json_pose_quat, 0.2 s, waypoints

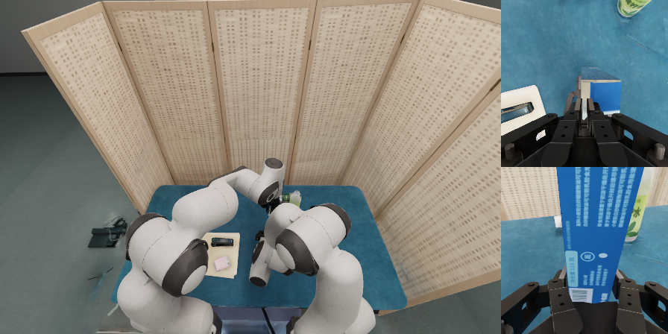R 436 -78 68, 89 -19 -41, -21 -98 0, 45. L 448 -65 258, 0 0 -100, -20 -98 0, 6. Camera -101 -14 1144, 68 5 -73, 5 -100 -2
{"right": {"position": [0.436, -0.078, 0.068], "rotation": [0.056, 0.835, -0.090, 0.540], "gripper": 0.045}, "left": {"position": [0.448, -0.065, 0.258], "rotation": [0.000, 0.995, -0.103, 0.000], "gripper": 0.006}}

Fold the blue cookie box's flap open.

{"right": {"position": [0.435, -0.076, 0.068], "rotation": [0.056, 0.834, -0.084, 0.543], "gripper": 0.005}, "left": {"position": [0.452, -0.084, 0.272], "rotation": [-0.001, 0.995, -0.100, 0.000], "gripper": 0.000}}
